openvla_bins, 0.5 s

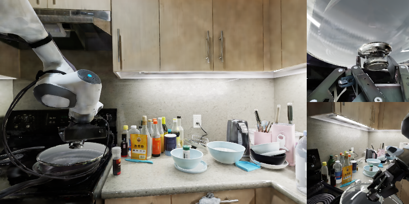R -333 174 642, -40 74 54, -83 -3 -56, 47. Camera 387, -2 -100 -1

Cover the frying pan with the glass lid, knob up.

96 145 148 125 110 118 19
